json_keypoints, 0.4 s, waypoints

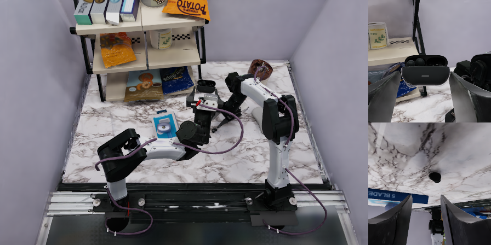R 348 -114 50, -16 30 -94, -81 -58 -5, 42. L 330 -34 309, 93 -13 35, -14 -99 0, 69. Camera -184 54 959, 50 -1 -86, -1 -100 1
{"right": {"points": [367.2, -150.2, 162.7, 373.3, -96.0, 51.4, 323.2, -132.1, 48.3]}, "left": {"points": [218.4, -18.6, 267.6, 323.8, -78.3, 309.1, 336.0, 9.8, 309.4]}}

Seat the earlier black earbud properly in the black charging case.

{"right": {"points": [363.3, -147.7, 150.8, 363.0, -94.5, 38.9, 312.4, -129.8, 39.2]}, "left": {"points": [218.7, -15.2, 266.6, 323.3, -58.7, 312.9, 331.8, -11.3, 313.1]}}
